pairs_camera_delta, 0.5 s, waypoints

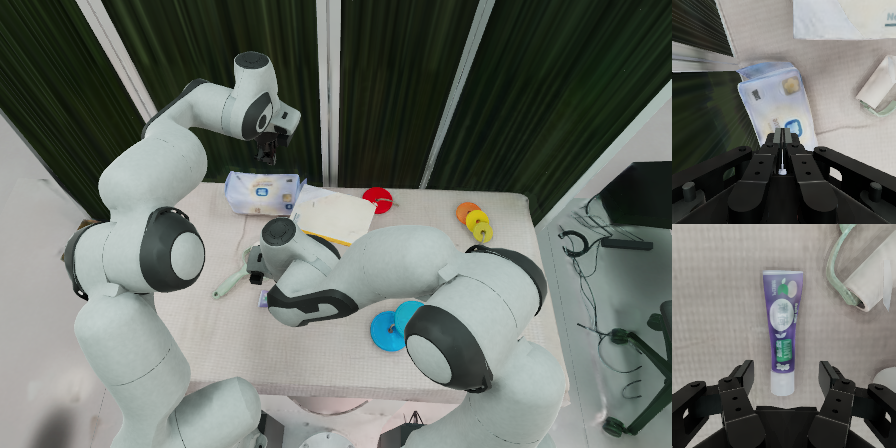R -117 174 1121, -1 49 87, 13 -87 48, 58. L -177 -179 1159, -1 49 87, -31 83 -46, 1. Camera 1163, 1 -48 -88

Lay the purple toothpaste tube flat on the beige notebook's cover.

R: position x=-8 y=+11 z=+14 rotation rx=+0.5 ry=-0.2 rz=-0.4 grip=+1 | L: position x=+0 y=+0 z=+0 rotation rx=+0.0 ry=+0.0 rz=-0.1 grip=-1
